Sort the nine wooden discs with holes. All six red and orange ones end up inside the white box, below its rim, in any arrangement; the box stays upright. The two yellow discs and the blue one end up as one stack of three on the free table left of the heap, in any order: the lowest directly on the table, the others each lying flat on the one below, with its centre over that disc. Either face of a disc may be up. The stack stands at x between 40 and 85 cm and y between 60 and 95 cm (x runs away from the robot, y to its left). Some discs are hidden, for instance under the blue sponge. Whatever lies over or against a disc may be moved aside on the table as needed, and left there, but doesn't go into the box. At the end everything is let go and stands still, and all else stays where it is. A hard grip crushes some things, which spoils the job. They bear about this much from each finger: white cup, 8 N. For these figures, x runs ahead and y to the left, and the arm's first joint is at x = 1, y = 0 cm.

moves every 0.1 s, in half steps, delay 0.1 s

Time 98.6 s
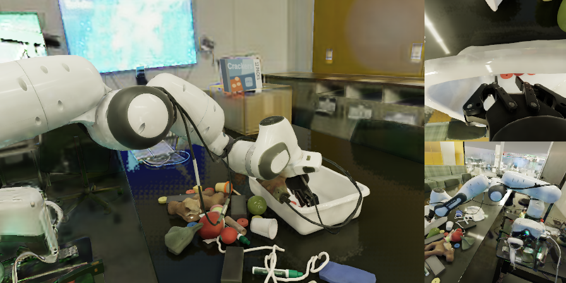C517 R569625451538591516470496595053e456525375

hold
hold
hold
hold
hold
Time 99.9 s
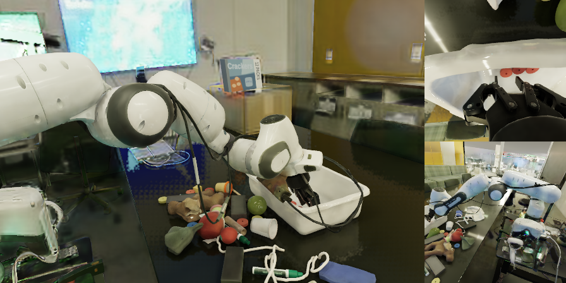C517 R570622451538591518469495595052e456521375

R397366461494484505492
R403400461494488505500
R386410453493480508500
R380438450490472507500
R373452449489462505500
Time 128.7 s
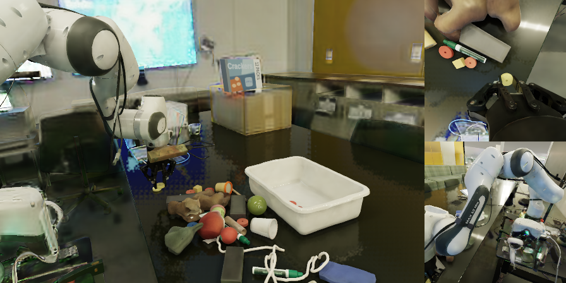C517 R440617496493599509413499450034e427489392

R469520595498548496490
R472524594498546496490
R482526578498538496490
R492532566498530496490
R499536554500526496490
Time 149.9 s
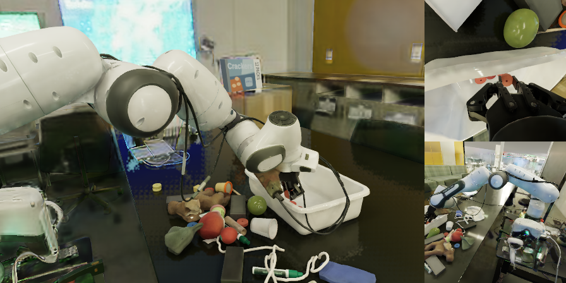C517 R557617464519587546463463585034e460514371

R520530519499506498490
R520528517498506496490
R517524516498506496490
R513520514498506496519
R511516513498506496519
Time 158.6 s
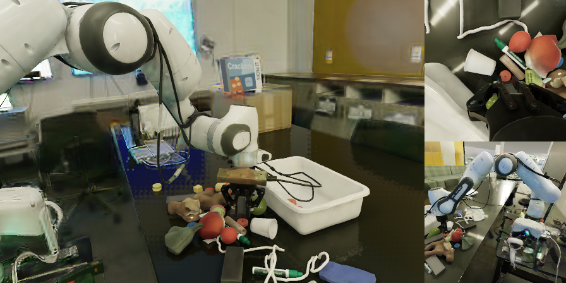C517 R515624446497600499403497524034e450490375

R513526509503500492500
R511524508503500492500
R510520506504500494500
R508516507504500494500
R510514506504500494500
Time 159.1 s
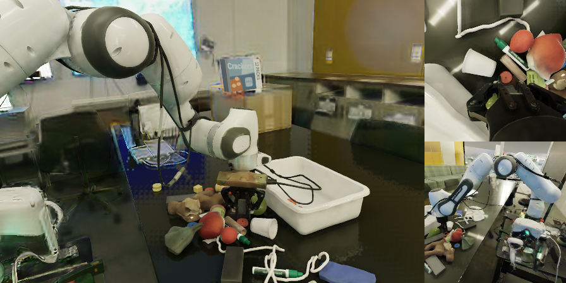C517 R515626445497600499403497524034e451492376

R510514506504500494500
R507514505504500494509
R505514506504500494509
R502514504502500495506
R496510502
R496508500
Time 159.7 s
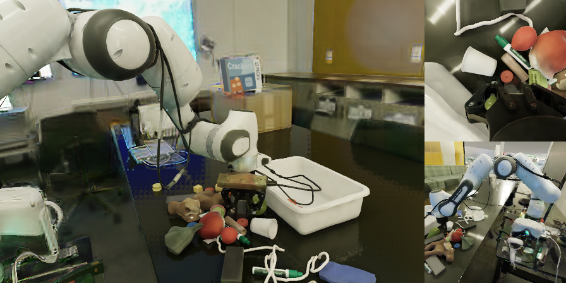C517 R515627446498600500403498524043e451493376

R497506499
R499510498
R501516497
R503520496
R504518498
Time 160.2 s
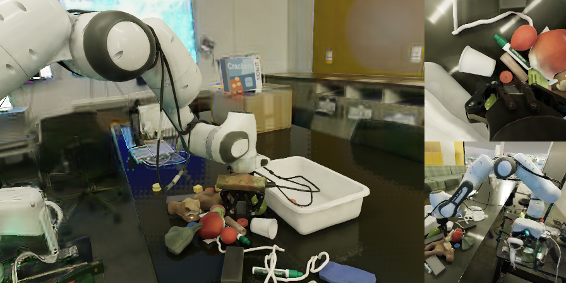C517 R514628447498600500403498524043e451493376

R504512498
R504508500
R504504500
R505504502
R505504502
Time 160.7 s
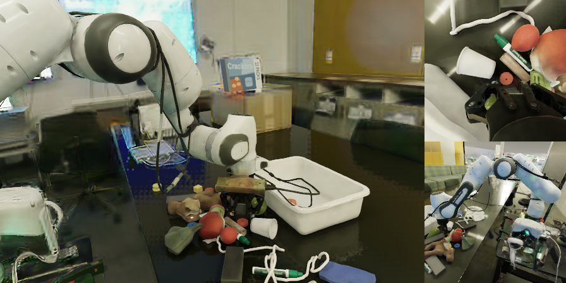C517 R514630446499600500403499523043e451494377

R503504501
hold
hold
hold
hold
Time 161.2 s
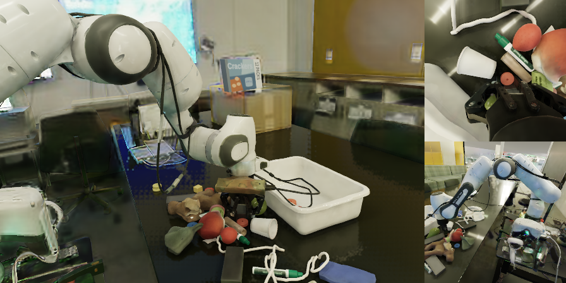C517 R515630446500600500403500524043e451494377

hold
R501498502500500500460
R500498500500500500460
R500498500500500500461
R500498500500500500467
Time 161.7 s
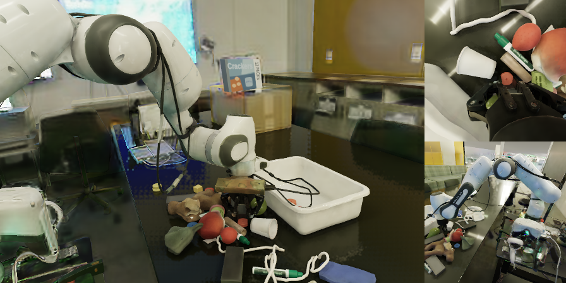C517 R515630446500600500403500524034e451494377

R500498500500500500467
R500498500500500500467
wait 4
R500486500
R500472500
R500434500
R498398496
R492374493
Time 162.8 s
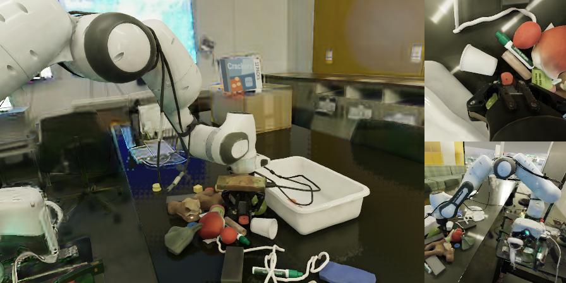C517 R516627448501600501403501524034e450492376

R483364484495500504490
R476398478495500507490
R471438476495500507490
R469474477496500506490
R469496477497500508490
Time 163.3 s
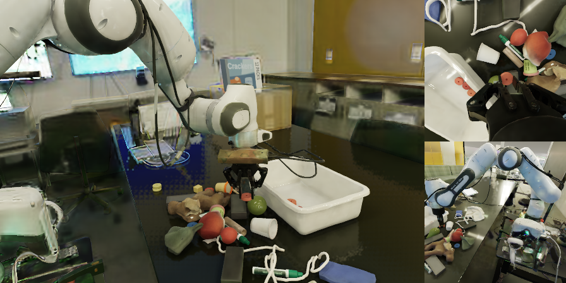C517 R518609449503600501403503524034e447482374

R472500480497500508490
R477498485498500505490
R481492489
R488488493
R492490497
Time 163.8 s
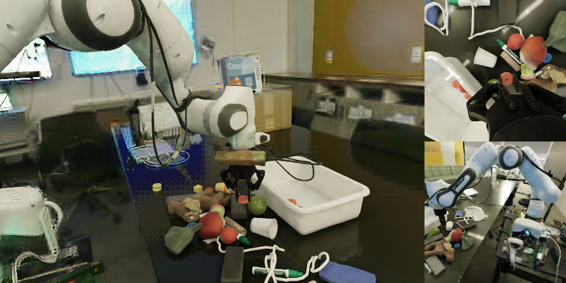C517 R516610447501600500403501524034e447481373

R496494497
hold
hold
R501504502
R502504504
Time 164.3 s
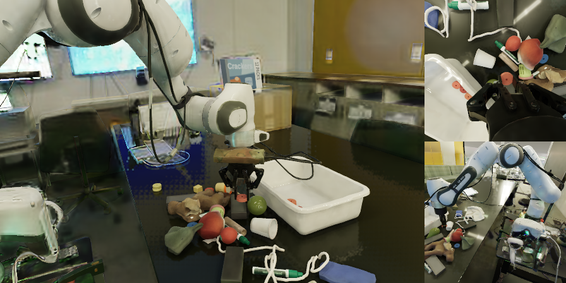C517 R515608446500600500403500524034e447479372

R502502504
R502502504
R504502503
R504502503
R504502503
R504502503
R517484503504510498490
R533464504509520496490
R553458503514534491490
R567454501516546488490
R573462500520552486490
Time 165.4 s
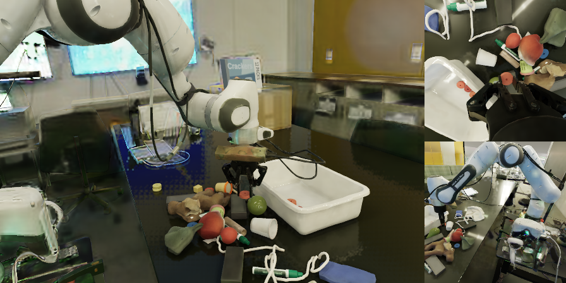C517 R518605447501600504406500533034e447478371

R574470502521554488490
R572476503523554489490
R572478503523554489490
R573480504524554490490
R573482504525554492490
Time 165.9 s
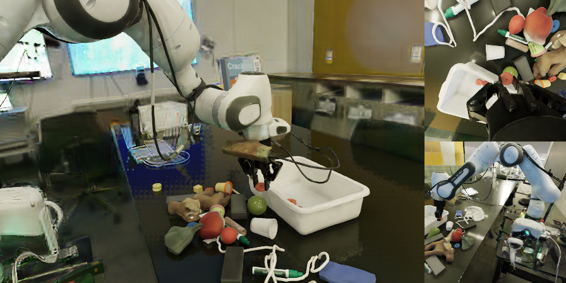C517 R531599447509598515421498561034e448478369

R576484505525554492490
R579488506528554493490
R583500511528552493490
R588512515529552495490
R588536526527546496490
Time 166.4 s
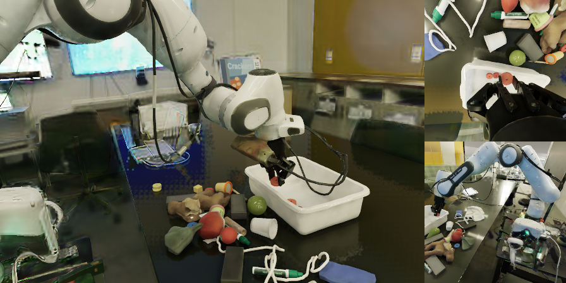C517 R543596447517595526444487582034e451479367

R588556535525542497490
R583564542523536498490
R575578548519528498490
R569584551515520495490
R565582551513516494490
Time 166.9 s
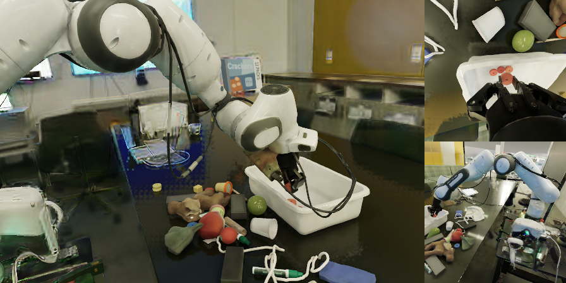C517 R554604450522592533463477590034e456491369

R556572546511514495490
R550562543508510494490
R541552538506506495490
R533542535505504496490
R527536532503504496490
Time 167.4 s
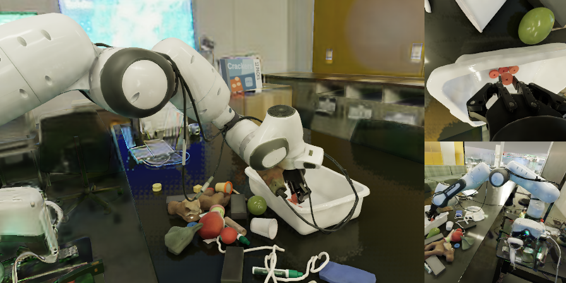C517 R561616455525590535468473591034e459508371

R520530528
R517526525
R515526522
R514524520
R515524517
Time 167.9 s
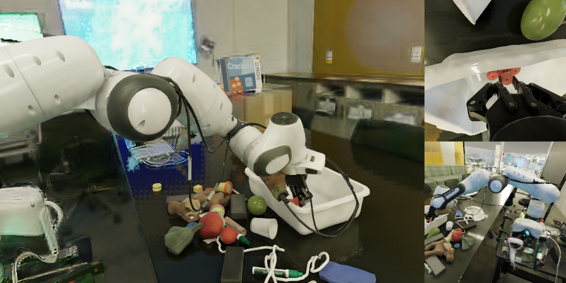C517 R563620458525590537469472591034e459517372

R513520514
R512516510497502495519
R509512509497502495519
R508508507496502495519
R505508506496502495512
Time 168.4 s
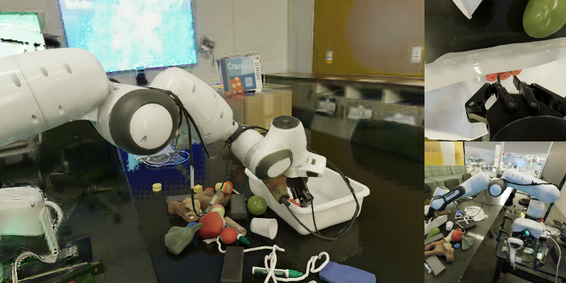C517 R564622459525589538469471590046e459523372

R504506505496502495500
R504508503
R503506501
R504504498
R504500498
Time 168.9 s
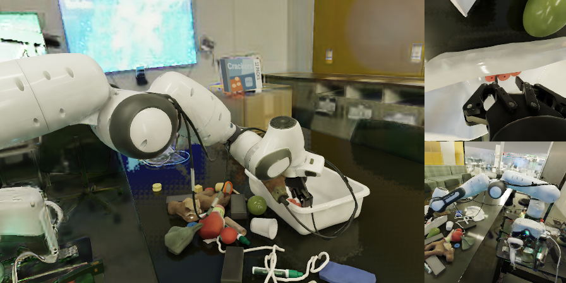C517 R564623460526590536469473591053e458525373

R504498498
hold
hold
hold
hold
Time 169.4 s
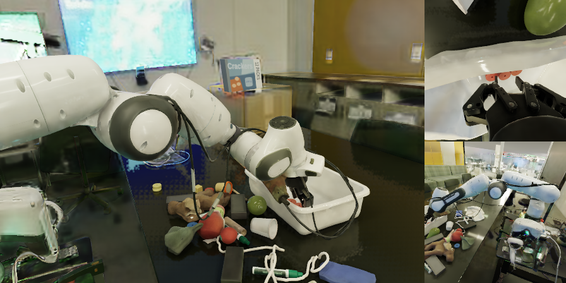C517 R565623460527589536469473591053e458524373

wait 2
R488468484
R477434471
R458394454498494501492
R436364442496490500492
R433386450496488502494
R407394445491478500500
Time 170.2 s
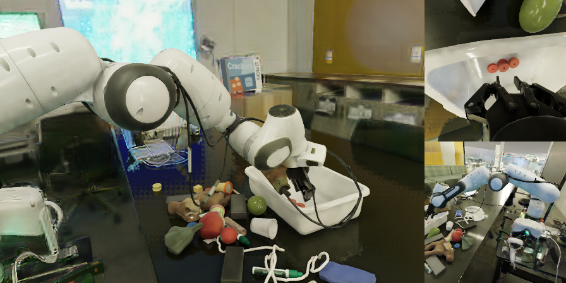C517 R565612457529589535468474591045e458511372

R384404441486468498500
R373426444482456495500
R365440448479450494500
R370460457479446493500
R377476462478444491500
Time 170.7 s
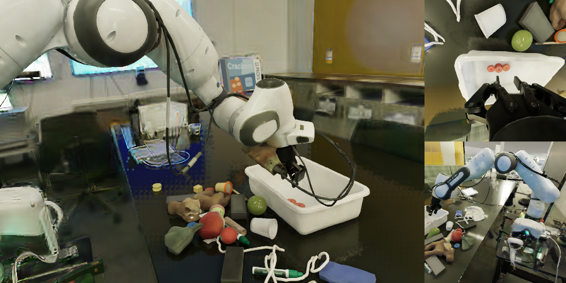C517 R551598451523592532451483585045e454486369

R385488469480444490500
R389494474480442492500
R394496478482442491500
R397494481482442491500
R398494483483442493500
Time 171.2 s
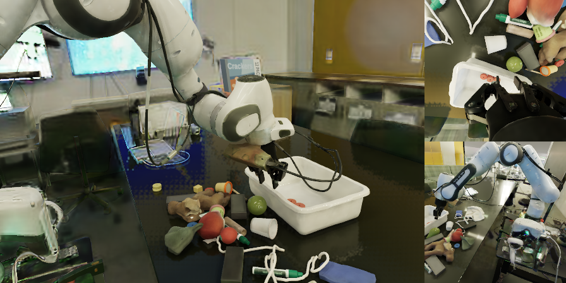C517 R535599448517595526425495566045e449476367

R398492483483442493500
R398492483484440494500
R397492481485440496500
R396490479485440496500
R396490477486440498500
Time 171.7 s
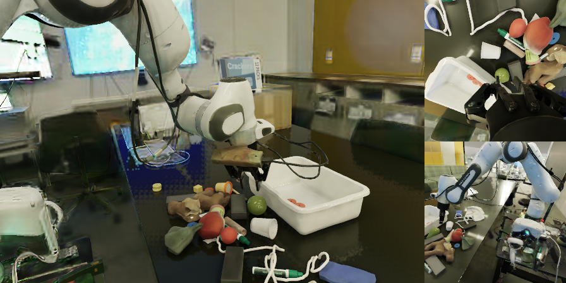C517 R521601448513597521408504538045e446472366

R396490477486440498500
R396490477485438501500
R397490477487438500500
R398490478487438502500
R400490478487438502500
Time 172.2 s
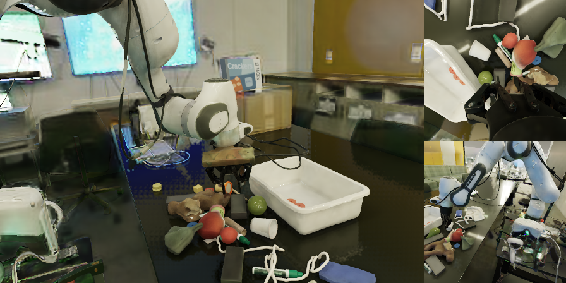C517 R506603447508598516400507505045e443468365

R401490475487438502500
R402490477490438503500
R402492477491438504500
R404496476491440504500
R413498476493444504500
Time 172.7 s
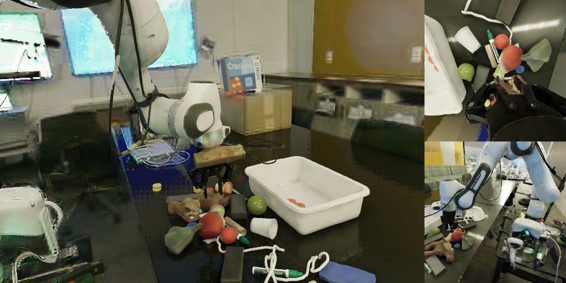C517 R491604446502599510405504470045e441465365

R427498478495454503500
R438502479495462504500
R450504480497470504500
R458506483499474503500
R463508484499478503500
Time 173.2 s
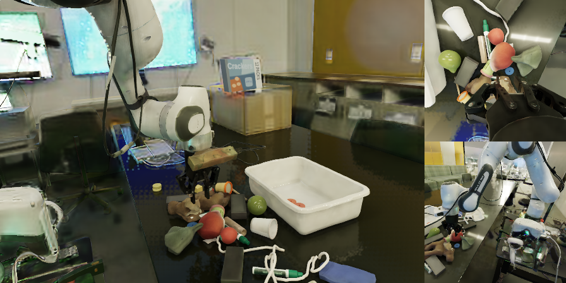C517 R481607445498600506413501450045e441465365

R465508488499480503500
R467510492501482502500
R468512493501484502500
R467512496501484502500
R470510499502484504500
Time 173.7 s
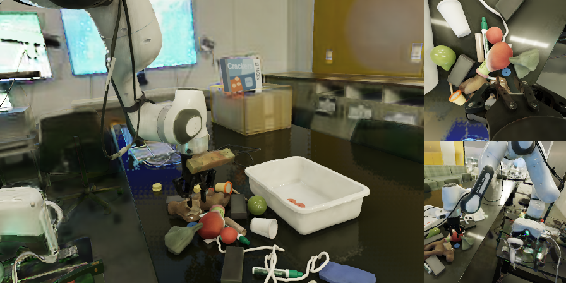C517 R479609444497600504417500444045e441465365

R473506500504486503500
R478502500503488501500
R480498501503490501500
R482498500503492501500
R482496500503492501500
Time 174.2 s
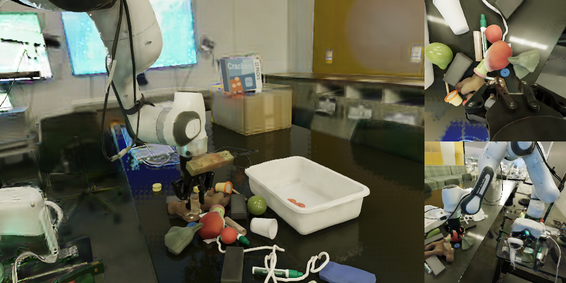C517 R478611443497600503419499442045e441466365

R482498500503494501500
R488496499
R493496499
R499494498
R501492497
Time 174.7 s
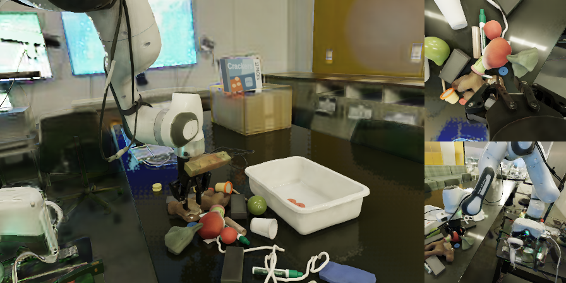C517 R475611444496600504421499439045e441466365

R501492497
R501492497
R499494498
hold
hold
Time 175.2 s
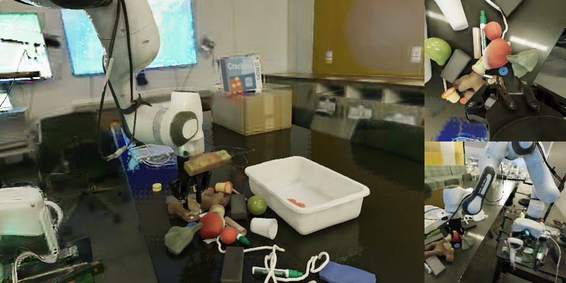C517 R476610443497600505420500439045e440465365

hold
hold
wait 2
R502528508
R503556514
R503556516
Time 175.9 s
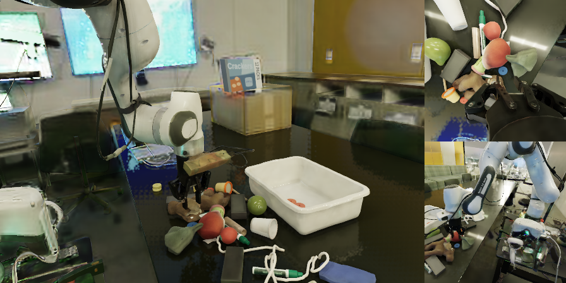C517 R475611443496600505420500440045e441465365

R506570517
R509574518
R513572518
R513566518
R514558515
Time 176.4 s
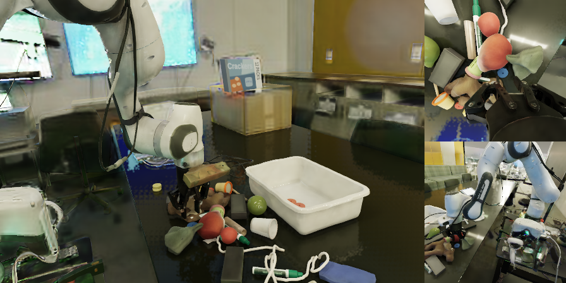C517 R473619444494600505420499440045e443470368

R514552515
R513546514
R513536514
R512534510
R510534506
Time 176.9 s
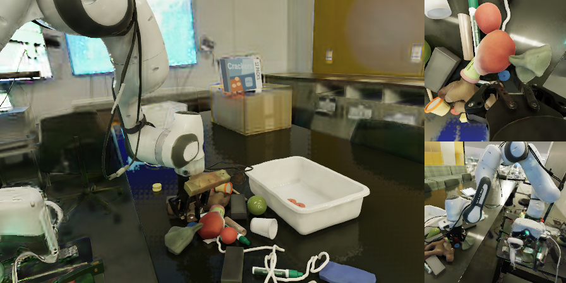C517 R473625444494600505420498440045e445474370

R508536503
R507536501
R508532503
R509526505
R510522506
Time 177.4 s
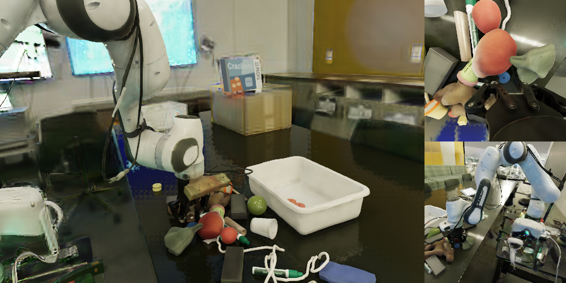C517 R473627444494600505420498440045e445476371

R510520506
R510520506
R508518507
R506514508
R505508506
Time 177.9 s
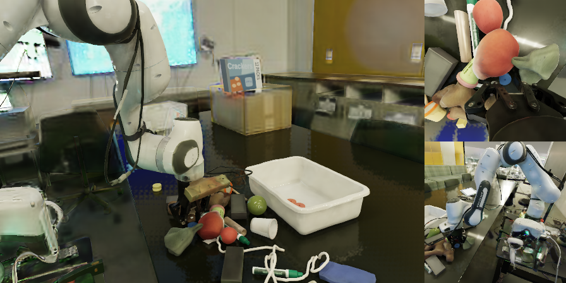C517 R474629444496600505421499439045e445477372

R504502503
hold
hold
R499496498
R499496498
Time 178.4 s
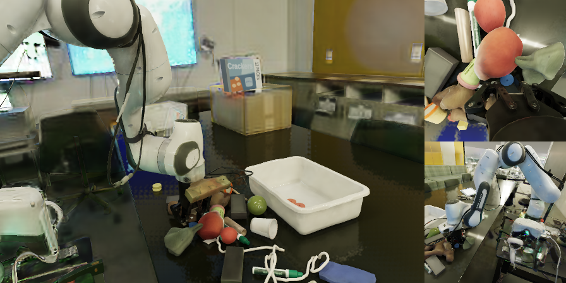C517 R474631445496600505420500440045e445479373

R499496498
R499496498
R499496498
R499496498
R499496498
R499496498501498502460
R499496498501498502460
R499496498501498502460
R496498497501498502467
R496498497500498500467
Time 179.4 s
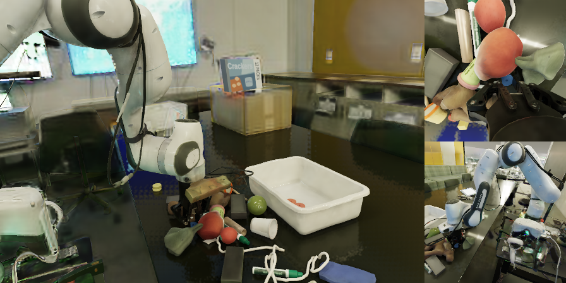C517 R474630445496600505420500440034e445479373

R496498497500498500467
R496498497
R496498497
R498498496
R498498496
R500484496
R500470496
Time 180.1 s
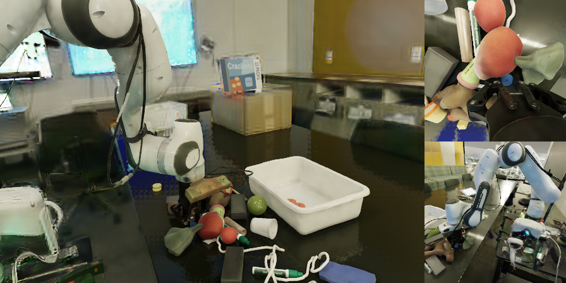C517 R474630445496600505421500439034e445478372

R502434495
R503402492
R503382488
R501374484
R496408482
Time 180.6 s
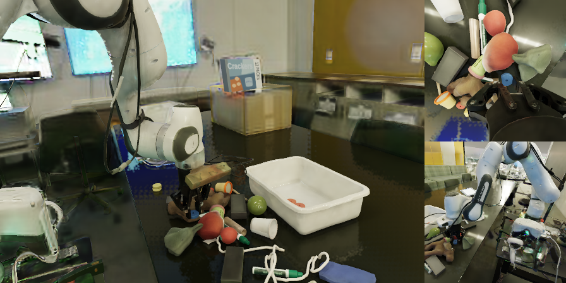C517 R476618445497600506421502439034e443471368

R490446485
R487482486498502505490
R487500491498502505490
R491506495498502505490
R496504500498504505490
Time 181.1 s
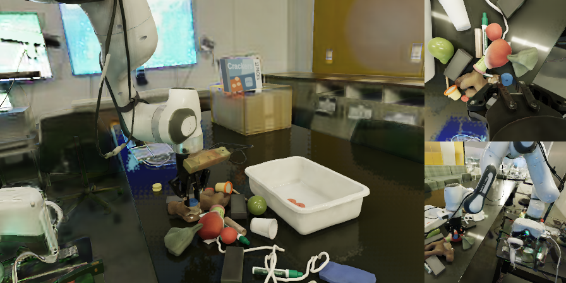C517 R475608443498600505421502438034e440463364

R496502502
hold
R500500504
R503500505
R503500505
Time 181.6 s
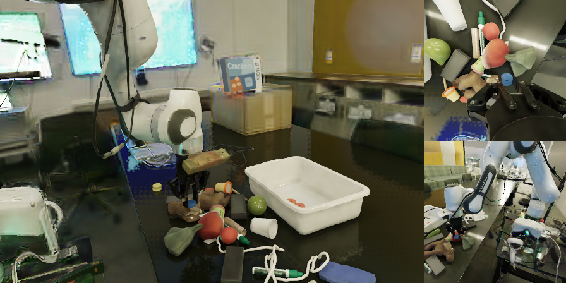C517 R474609443496600505420500440034e440463364

R503500505
R502502504
R502502504
R501504502
R501504502
R485484525500508500490
R471466550500516500490
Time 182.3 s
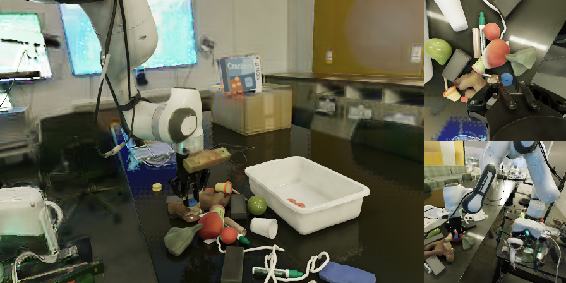C517 R475608443496600505420500440034e439463364

R457458572500524500490
R449456583499528498490
R448460581498532496490
R466472554496524497490
R472476552496526497490
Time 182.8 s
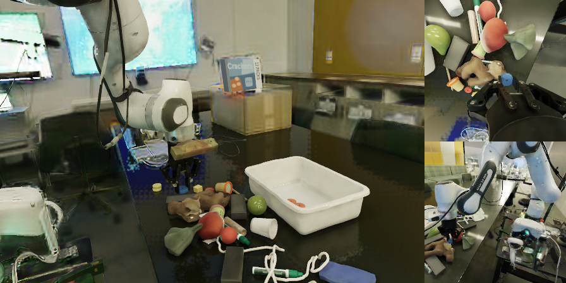C517 R466602457495600506414499449034e435463368

R475480554496530497490
R470480566498534496490
R477488553498526496490
R471492559498526496490
R471494563498528496490
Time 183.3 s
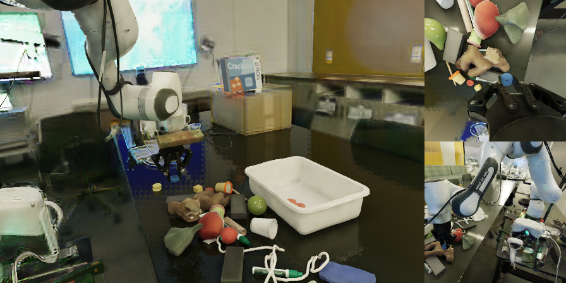C517 R459598467496600506408499461034e430464373

R467492574498532496490
R478496560499526498490
R475494563499528498490
R475494568499530498490
R471492577498534496490
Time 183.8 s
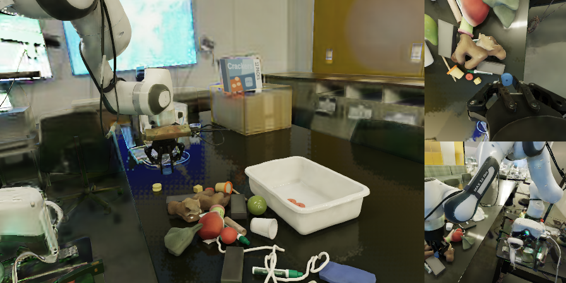C517 R452595479497600506403499474034e427467378

R479496562498526496490
R474498566498526496490
R474500570498530496490
R471498581498534496490
R479500566498526496490
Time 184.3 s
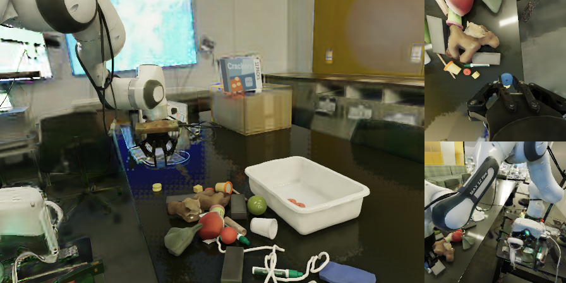C517 R444593490498600506401499488034e423472384

R476510570499526498490
R476518574499530498490
R474524584500534496490
R481522567500526496490
R481536567500524496490
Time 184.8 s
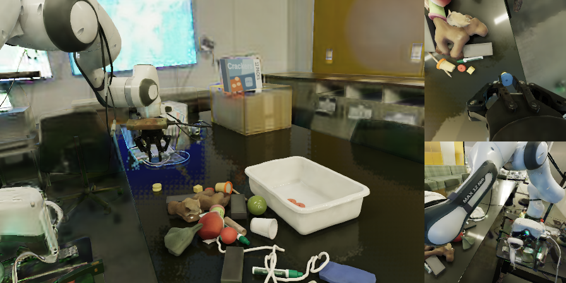C517 R437593502498600506400498503034e419480391

R483550566500524496490
R484562572500528496490
R488580566500524496490
R493594559500520496490
R499598549502516495490
